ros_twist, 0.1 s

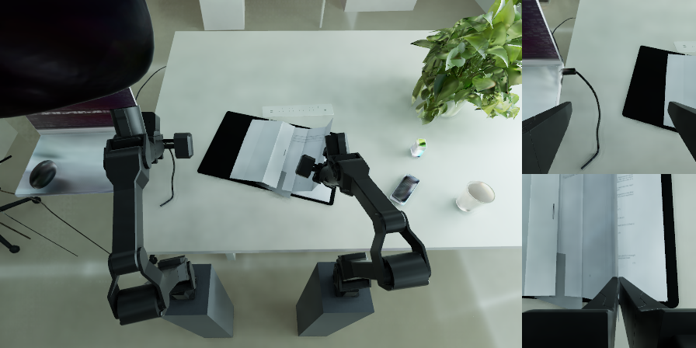R 307 -182 100, 50 11 -86, -28 -92 -28, 0. L 319 267 276, 77 1 -64, 1 -100 -1, 86. Camera -191 2 876, 55 0 -83, -1 -100 -1

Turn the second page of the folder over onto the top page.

right_twist: {linear: {x: 0.009, y: 0.036, z: 0.047}, angular: {x: -0.06, y: 0.00, z: 0.00}}
right_gripper: {position: 0.000}
left_twist: {linear: {x: 0.000, y: 0.000, z: 0.000}, angular: {x: 0.00, y: 0.00, z: 0.00}}
left_gripper: {position: 0.086}
